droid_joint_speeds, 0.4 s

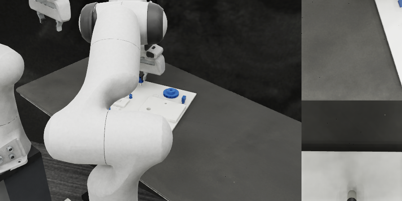R joints 39 55 -1 -77 1 132 66, 573 201 54, -1 -1 -100, 29 -96 1, 14. L joints 10 -31 13 -154 10 121 62, 324 400 305, -5 1 -100, -2 -100 -1, 78. Camera -382 -705 840, 62 55 -57, 66 -75 0

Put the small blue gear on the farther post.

[0.00, 0.00, 0.00, 0.00, 0.00, 0.00, 0.00, 1.00, 0.00, 0.00, 0.00, 0.00, 0.00, 0.00, 0.00, 0.00]
